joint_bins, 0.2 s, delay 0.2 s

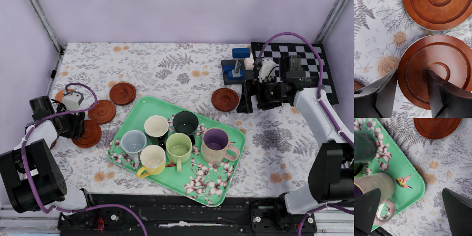R joints 3 86 68 -41 -29 -8, 337 -212 156, 43 50 -75, 41 -85 -33, 89. L joints 24 83 42 -16 22 36, 309 398 50, 62 -14 -78, -29 -95 -6, 39. Camera -176 4 948, 51 3 -86, 1 -100 -2

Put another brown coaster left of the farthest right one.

128 128 128 128 128 128 255 127 128 128 128 128 128 68
